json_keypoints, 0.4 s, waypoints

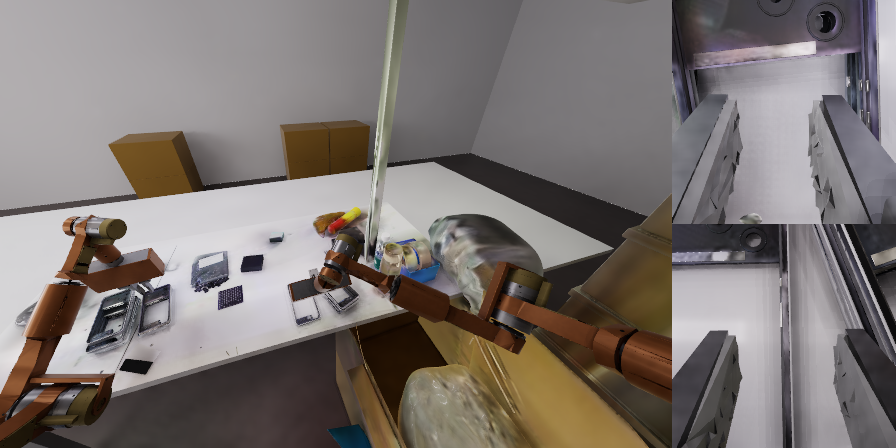R 815 70 86, 53 20 -82, 35 -94 -1, 22. L 815 603 88, 17 7 -98, 42 -91 1, 14. Base. Camera 368 1 648, 82 0 -57, 0 -100 0
{"right": {"points": [751.3, 45.3, 184.4, 808.1, 89.6, 86.1, 822.8, 49.8, 85.8]}, "left": {"points": [794.8, 594.6, 205.6, 822.0, 587.1, 87.7, 807.6, 618.4, 87.4]}, "base": [0.0, 0.0, 0.000]}

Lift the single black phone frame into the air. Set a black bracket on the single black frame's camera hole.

{"right": {"points": [751.2, 45.3, 184.5, 808.1, 89.4, 86.2, 822.6, 50.2, 85.9]}, "left": {"points": [809.1, 548.4, 219.5, 852.3, 545.9, 106.3, 841.2, 577.7, 106.3]}, "base": [0.0, 0.0, 0.001]}
